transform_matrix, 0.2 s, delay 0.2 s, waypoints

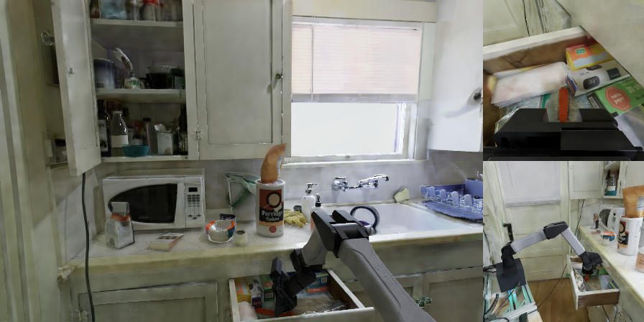R 508 -113 -189, 50 55 -67, 73 -69 -2, 12. Camera -98 402 449, 85 -51 -11, -52 -85 -1
matrix: 0.470 0.727 0.500 0.508 0.480 -0.686 0.547 -0.113 0.741 -0.017 -0.672 -0.189; gripper: 0.012

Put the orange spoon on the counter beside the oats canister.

matrix: 0.484 0.724 0.491 0.502 0.485 -0.689 0.538 -0.113 0.729 -0.022 -0.685 -0.143; gripper: 0.000
